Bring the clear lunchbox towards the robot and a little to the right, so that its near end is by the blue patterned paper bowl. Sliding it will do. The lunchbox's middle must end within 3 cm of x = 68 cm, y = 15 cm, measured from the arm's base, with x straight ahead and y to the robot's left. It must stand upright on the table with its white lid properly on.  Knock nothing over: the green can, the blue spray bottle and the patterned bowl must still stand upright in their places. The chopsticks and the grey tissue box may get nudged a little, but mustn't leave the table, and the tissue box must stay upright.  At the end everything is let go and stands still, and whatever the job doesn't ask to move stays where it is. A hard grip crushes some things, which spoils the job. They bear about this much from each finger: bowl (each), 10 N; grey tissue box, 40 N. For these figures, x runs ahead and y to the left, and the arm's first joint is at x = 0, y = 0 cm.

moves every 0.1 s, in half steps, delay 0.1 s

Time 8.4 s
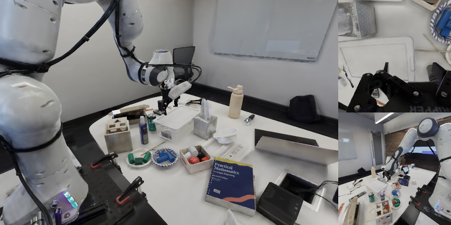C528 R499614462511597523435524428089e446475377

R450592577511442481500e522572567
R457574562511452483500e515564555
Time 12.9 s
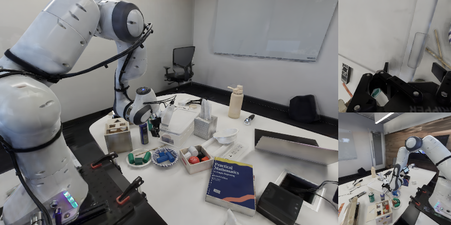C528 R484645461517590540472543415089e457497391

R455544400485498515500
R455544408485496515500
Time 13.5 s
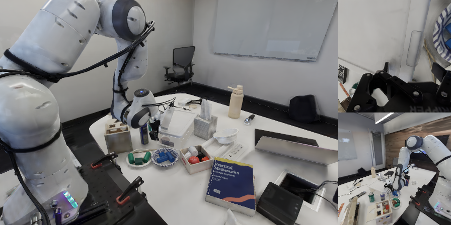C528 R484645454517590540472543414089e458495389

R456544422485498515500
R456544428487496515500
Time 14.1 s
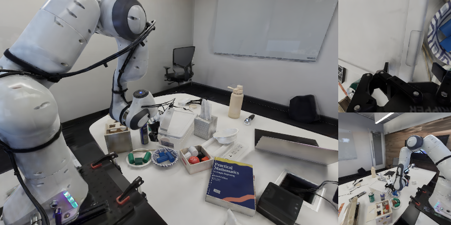C528 R483645451517590540472543414089e459495388

R457544440485498515500
R457544440485498515500
R457544440485498515500
R462530454485498515500
R466518468485498515500
R471494479485498515500
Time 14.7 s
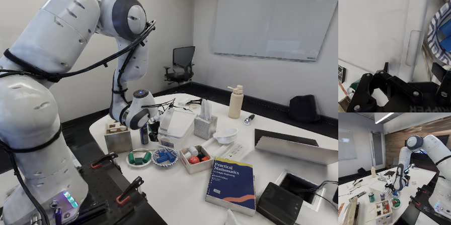C528 R483645451517590539472543414089e459495388

R476470491487498513500
R478434499489498511500
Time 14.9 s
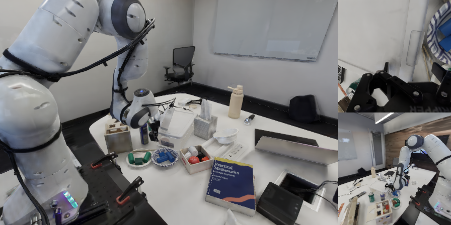C528 R483645451516591537471540413089e459493387

R482400507492500508500
R484376505494500506500
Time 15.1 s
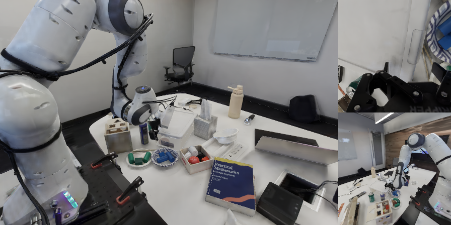C528 R483642452514592536472538412089e457490386

R482368497496502506500
R479388483496502506500
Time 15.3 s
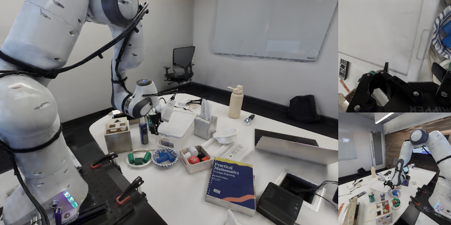C528 R484634455514592536472538412089e454485382

R477412475496504506500
R478446469494504506500
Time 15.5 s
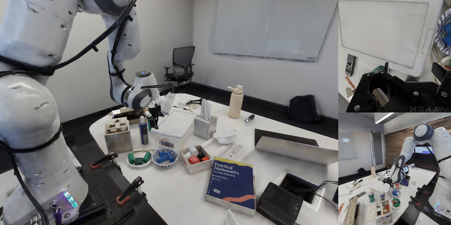C528 R483626456514592536473539412089e451479379

R480470469494504508500
R481486473494504508500
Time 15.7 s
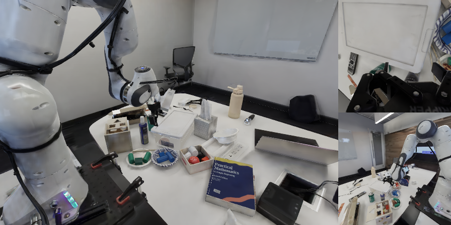C528 R483622455514592536473538412089e449476376

R483492477496504506500
R483492479496504506500
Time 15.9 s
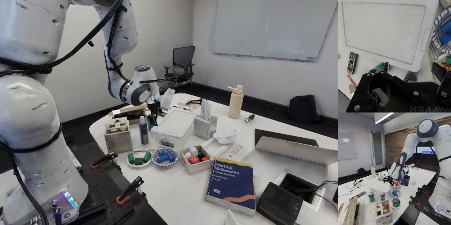C528 R483622455513593536473538412089e449475375

R483492481496504506500
R487490485498502504500
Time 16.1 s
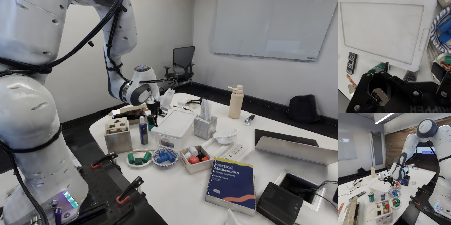C528 R482622454512593535472537412089e449475375

R493488490
R496492494
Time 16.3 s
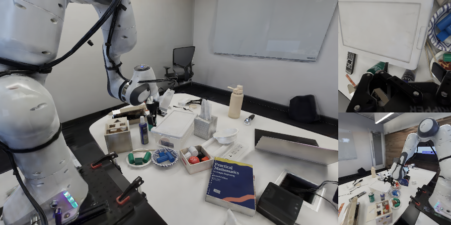C528 R481621453512593534470536412089e448474374

R498496498
hold
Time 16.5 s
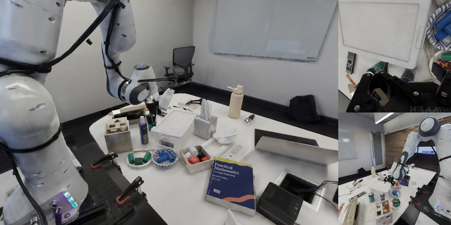C528 R481620452512593534470536412089e448473373

hold
R500504502
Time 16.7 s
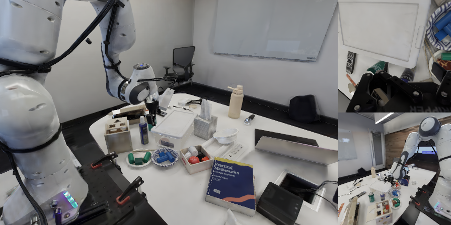C528 R481620452511593534470536412089e448473373

R502504502
R502504502
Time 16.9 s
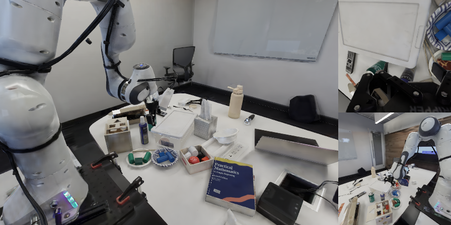C528 R481620452511593534471536411089e448473373

R502504502
R502504502
R500504502
R500504502
R500504502
R500504502
R500504502
R502502504
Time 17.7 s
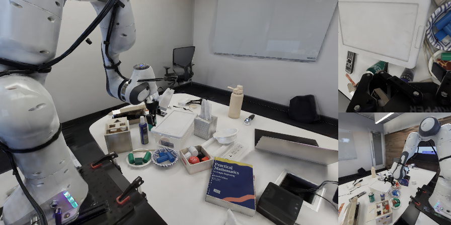C528 R481620452511593534471536411089e448473373

R502500504
R502500504
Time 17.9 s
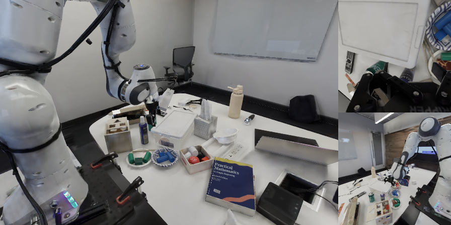C528 R480621452511593534471536411089e448473373

R502500504
R502500504
R502500504
R502500504
R502500504
hold
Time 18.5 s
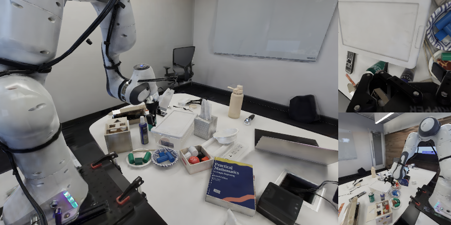C528 R481621452511593534471536411089e448473373

hold
hold
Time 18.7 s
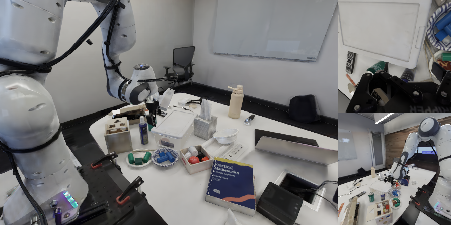C528 R481621452511593534471536412089e448473373

hold
hold
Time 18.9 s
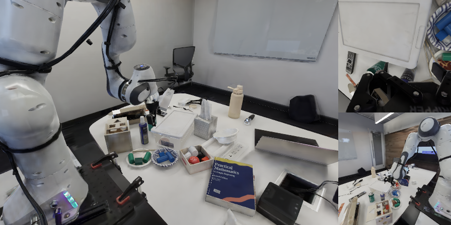C528 R481621452511593534470536412089e448474373

hold
hold
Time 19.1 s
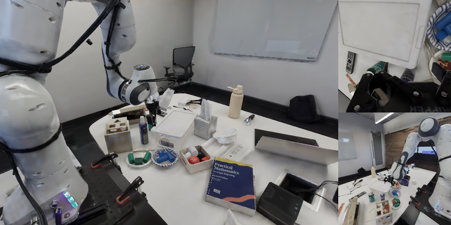C528 R481621452511593534470536412089e448474373

done
